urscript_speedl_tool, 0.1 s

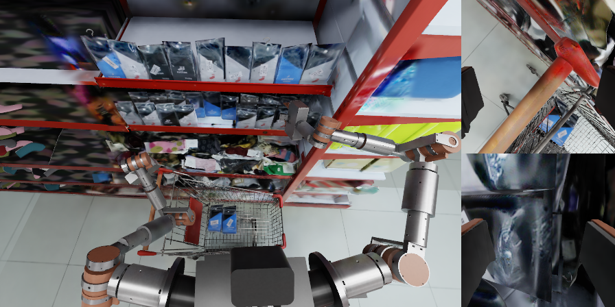R 253 737 625, -18 44 88, 1 -89 45, 54. L -419 1008 431, -4 95 30, 76 -17 63, 72. Camera 1538, 0 88 48, 100 0 0

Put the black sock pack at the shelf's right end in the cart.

speedl(in_tool([0.006, 0.002, -0.011, 0.00, 0.00, 0.00]), a=5) # right
rq_move(62) # right
speedl(in_tool([0.000, 0.000, 0.000, 0.00, 0.00, 0.00]), a=5) # left
rq_move(0) # left
